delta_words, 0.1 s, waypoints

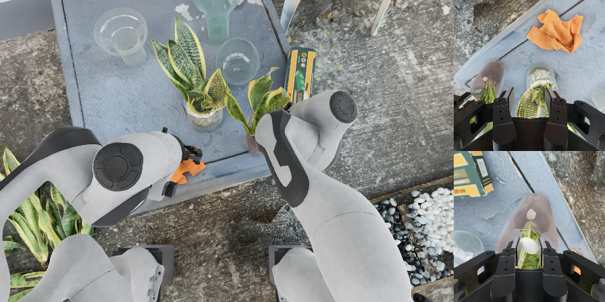R 134 884 313, -28 94 20, -29 11 -95, 24. L -120 723 208, 12 93 35, -94 0 33, 42. Camera 1406, -2 96 26, 100 2 0

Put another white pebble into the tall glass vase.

R left 5 down 14 away 9 tipaway 0 close 24 L right 0 tipaway 1
